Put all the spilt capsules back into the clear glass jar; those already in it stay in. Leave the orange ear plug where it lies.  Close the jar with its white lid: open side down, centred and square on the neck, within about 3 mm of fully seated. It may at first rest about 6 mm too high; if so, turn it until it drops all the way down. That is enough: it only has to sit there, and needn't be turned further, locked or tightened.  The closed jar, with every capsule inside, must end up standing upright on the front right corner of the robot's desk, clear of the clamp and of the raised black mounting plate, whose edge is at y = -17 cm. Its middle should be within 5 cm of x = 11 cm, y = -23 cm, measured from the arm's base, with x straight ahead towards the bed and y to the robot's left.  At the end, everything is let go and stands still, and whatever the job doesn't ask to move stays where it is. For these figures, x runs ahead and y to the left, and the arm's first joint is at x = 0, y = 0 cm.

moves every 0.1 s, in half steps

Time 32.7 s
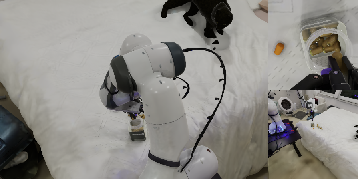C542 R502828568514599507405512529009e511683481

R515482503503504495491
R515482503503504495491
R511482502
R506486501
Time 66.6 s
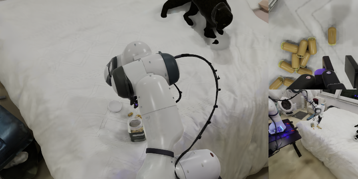C542 R502844603499600501433499574021e511712504

R495500503
R499502502
hold
hold
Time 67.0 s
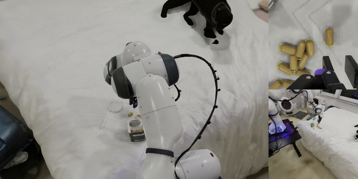C542 R501844603499600500434499575021e510713504

hold
hold
hold
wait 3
R495508495500498498500
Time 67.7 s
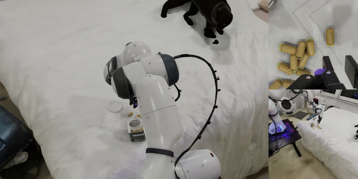C542 R501844603500600500434500575021e510714505

R487520489500496498500
R478534485500494500500
R471546482500492500500
R474548486502494500500
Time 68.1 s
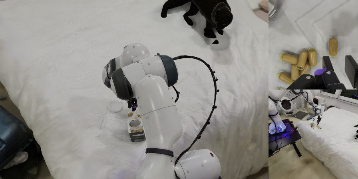C542 R499848600500600498432502574021e510715505

R480546493504496499500
R486532501506496499500
R491518506506498501500
R494508510506498501500
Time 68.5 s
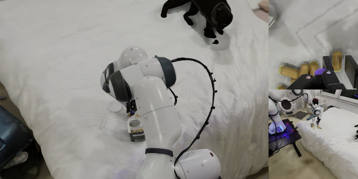C542 R498853599500600497431502573021e508718506

R494502510
R494502510
R494502510
R495504505
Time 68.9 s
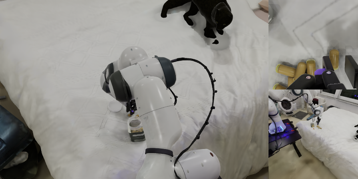C542 R497853600500600499431501573021e508718506

R496504501
R497510497
R501516494
R502518491
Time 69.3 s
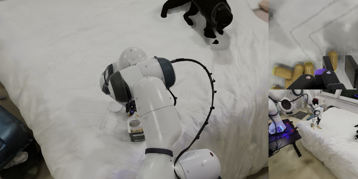C542 R497854600500600500431500572021e508718506

R502520491
R502516491
R501512494
R501510494499500502479
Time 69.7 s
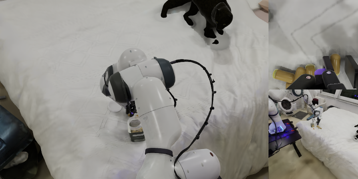C542 R497856600501600500431500572019e508719506

R501510494499500502479
R502510493498500500483
R502508493498500500491
R501492498498500500491
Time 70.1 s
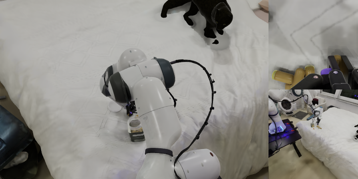C542 R497856600501600500431500572009e508719506

R500474502498500500491
R502438500500494498491
R501400498499488496491
R506362482500476492491
R510338463499466486491
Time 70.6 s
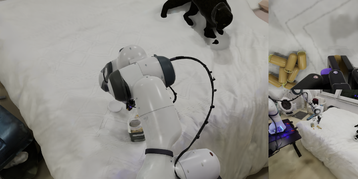C542 R496846603502600503426499567009e508714504

R517344424498460484491
R521358392498456482491
R523402398495468487491
R525434389495472489491
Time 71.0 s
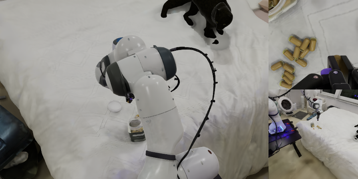C542 R497829595509599505415505553009e507699495

R528458386497472488491
R531472388499472488491
R523476408500478492491
R519474417501480494491
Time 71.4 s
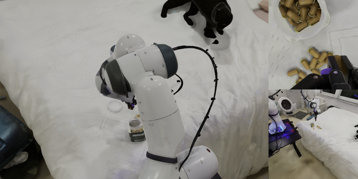C542 R499828583514599505410510542009e507692488

R520472427501482496491
R521474431501484496491
R518474438501486496491
R516474445501488498491
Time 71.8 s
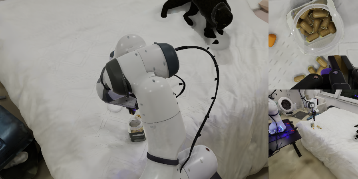C542 R500828575516599506408512536009e507688484

R514474456501490498491
R513476460501490498491
R512476464501492498491
R512476464501492498491
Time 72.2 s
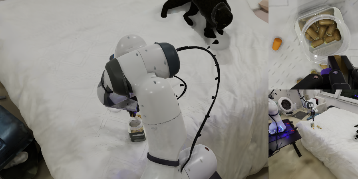C542 R501828571517598507406513533009e507686482

R512476464501492498491
R511476469502492500491
R510476473
R509476479
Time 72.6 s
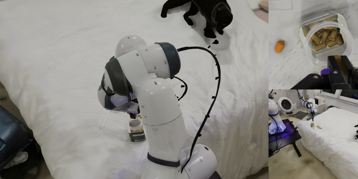C542 R501828569517598508406514531009e508685480

R508476484
R509478486
R509478486
R507480488
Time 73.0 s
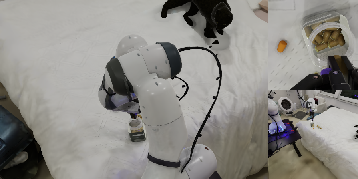C542 R502827568517598509406514530009e508684479

R504486491
R501492494
hold
hold
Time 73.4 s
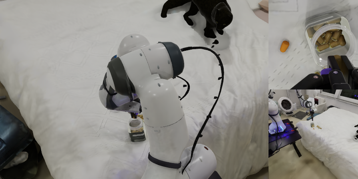C542 R502825567516598509405513529009e509682477

R501504504
R501504504
R501504506
R501504504
R499504504
R499504504
R499504504
R499504504
R499504504
R499504504
R499502504
R499502506
R499500504
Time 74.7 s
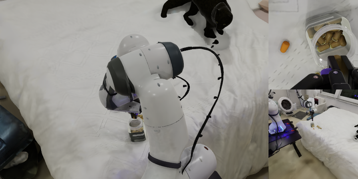C542 R503825567517598509405513529009e509682478

hold
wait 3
R501514498
R501528496
R501544494
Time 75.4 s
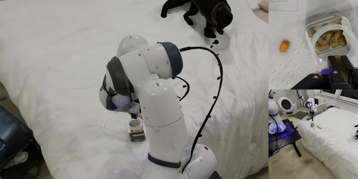C542 R503827567517598509405514529009e508683479

R502558489
R500558490
R497552488
R496534491500504502514
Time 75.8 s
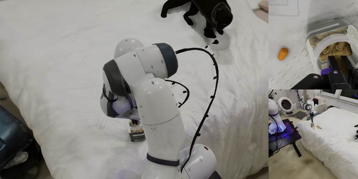C542 R504834566518598509405515527009e506687482

R494518493500506502507
R493506496501506504507
R491500498501506504500
R491498498501506504500
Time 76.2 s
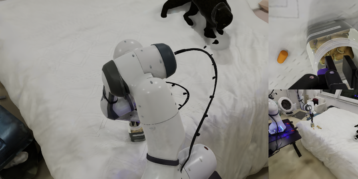C542 R504836566519598510405515528016e505688483

R491500496501506504500
R493500496
R495500495
R497500497
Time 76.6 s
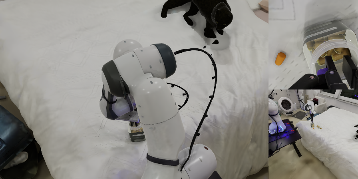C542 R503836566518598510406514530016e505688483

hold
hold
R502482500
R500466502
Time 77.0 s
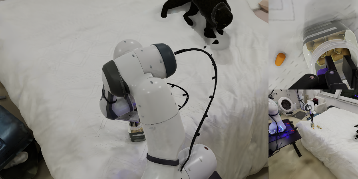C542 R503836566517598510406514530016e505688483

R499434506
R500406508
R511408530494490499508
R521422553492482500508
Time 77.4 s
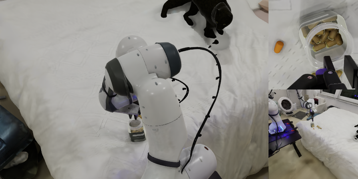C542 R502826570515598511405511530021e508684480

R523450546492482500505
R528484557490478502500
R526508564486474503500
R524520573486472503500
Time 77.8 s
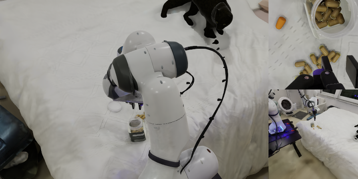C542 R506821578512599510403510521024e513684482

R524536583487470505500
R523548587487468505500
R520554584487468505500
R520564582487468505500
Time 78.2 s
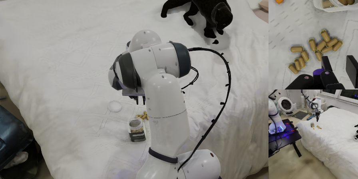C542 R510826589507599508400507508024e516691491

R514572577487468505500
R511574571487470505500
R507558554489476505500
R503552547491478504500
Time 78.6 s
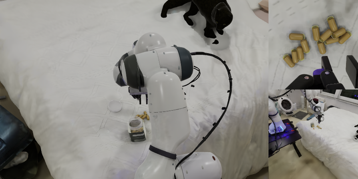C542 R513835598503600505400504496024e520701500

R501546539490480502500
R500542533492480502500
R501538531492482502500
R502534524492484502500
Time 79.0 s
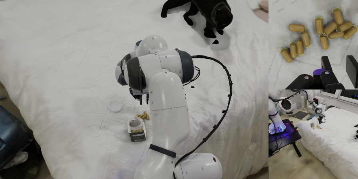C542 R514839603502600503401502489024e521707504

R502528518492488502500
R502524516492488502500
R499524515494488501500
R499524515494488501500
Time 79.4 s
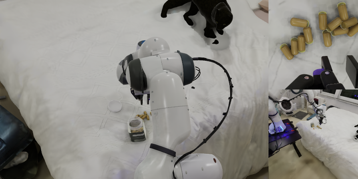C542 R514842605500600503401501486024e523710506

R499526515494488499500
R500522510494490499500
R499518506494490499500
R499514502494492499500
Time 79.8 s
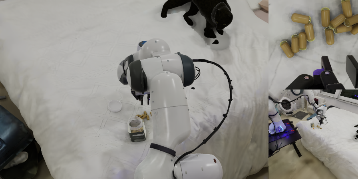C542 R515844606500600502401500484024e523713507

R498510500494492499500
R498508500494494499500
R498508499494494499500
R498508500496494499500
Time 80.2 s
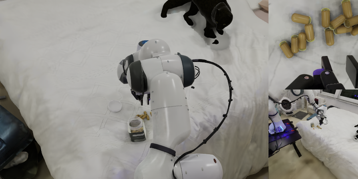C542 R514844606500600500402500483024e523714508

R498506500
R498504500
hold
hold
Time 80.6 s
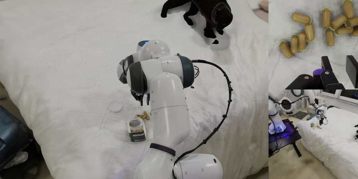C542 R514845607500600499402500481024e523715508

hold
hold
hold
hold
hold
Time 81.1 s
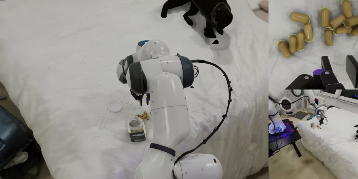C542 R514845607500600499402500481024e523715508

hold
R504498499
R505510497500504500500
R504522493500506500500
R506536490500508500500
R505548488502508500500
R504548493502508500500
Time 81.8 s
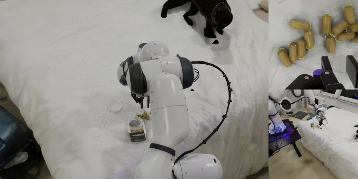C542 R515849605499600498402499483024e523716509

R503544497504506499500
R502530501506506499500
R501518506506504499500
R500510508506504499500
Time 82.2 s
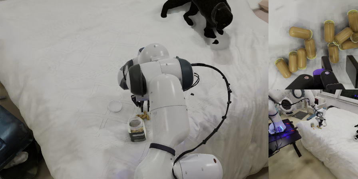C542 R515853604500600497401499483024e523719510

R500506508506504499500
R500504508506504499500
R500504508506504499500
R501506504
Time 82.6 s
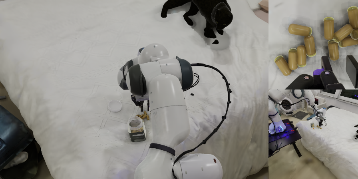C542 R515853605500600499401499484024e523719510

R502506501
R503510495
R502514493
R502518493
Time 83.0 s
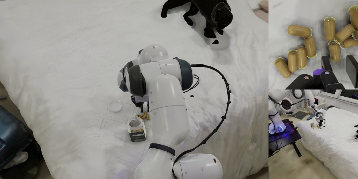C542 R515855605500600500401500485024e522720510

R502518493
R501516494
R501510496
R501506496500500500476
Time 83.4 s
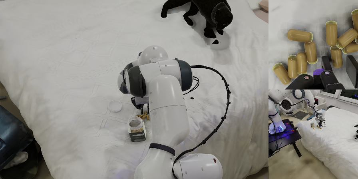C542 R515857604500600500401500485022e522721510

R501504498500500500476
R501506498500500500480
R507506496498500500490
R507506496498500500490
R507506496498500500490
R506490501
R505474505
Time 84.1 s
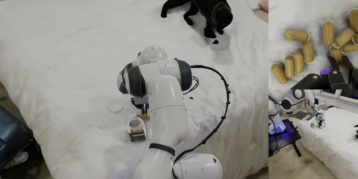C542 R514857604500600500401500485010e522721510

R505438505500494498490
R501402506499488496490
R495364495500476492490
R492340477498466490490
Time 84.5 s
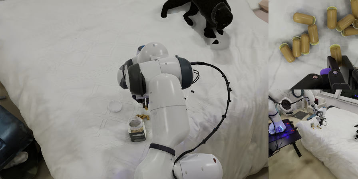C542 R515847608502600503402503481010e522715508

R487338447497456486490
R483344422494452485490
R479384396494454485490
R475420380494458485490
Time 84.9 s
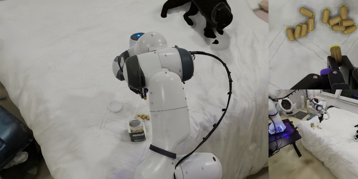C542 R513830604507600505407508464010e521702501

R475448380495462487490
R474468383497464488490
R475478387500466490490
R476480393502468491490
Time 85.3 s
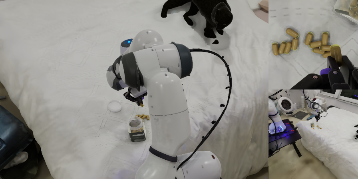C542 R508827589513599504414513450010e518692493

R482478418501474494490
R485476428501478496490
R488474439501480496490
R489476445503480495490
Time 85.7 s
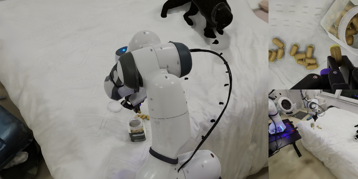C542 R505828578515599506421516441010e516687487

R488476451503482495490
R490476457501486496490
R492476467501490498490
R493476473501490498490
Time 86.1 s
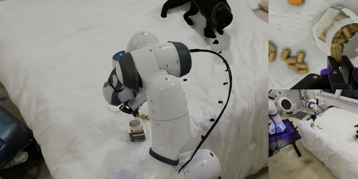C542 R504828573516598507424517437010e516685485

R494476475503490497490
R494478475503490497490
R492478473501492498490
R492476475501494498490
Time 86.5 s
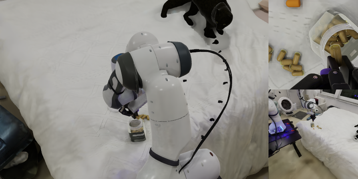C542 R503828570517598508427518434010e515684483

R494476483501494498490
R495476489
R498476492
R499476494
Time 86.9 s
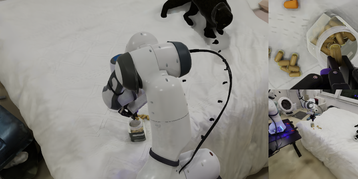C542 R502828569517598508428518433010e515684483

R499476494
R499478494
R499484494
R499492496
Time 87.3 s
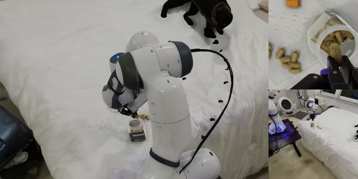C542 R502825568517598509428519433010e516682481

hold
hold
R502504500
R502504501
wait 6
R499502502
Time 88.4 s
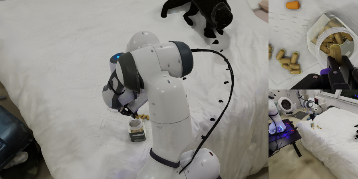C542 R502825568517598509428519433010e516682480

R499502502
R499502502
R499502504
R497502505
R497502505
R499500502
R499500502
hold
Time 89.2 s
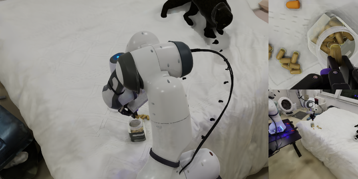C542 R502825568518598509428519433010e516682481

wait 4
R499516496
R501530494
R500548492
R501560494
R500558498
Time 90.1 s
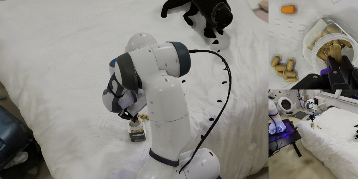C542 R503831566519598507428518433010e515684483

R498554500
R499534506505500503514
R500518508505500503507
R500506510505500503507
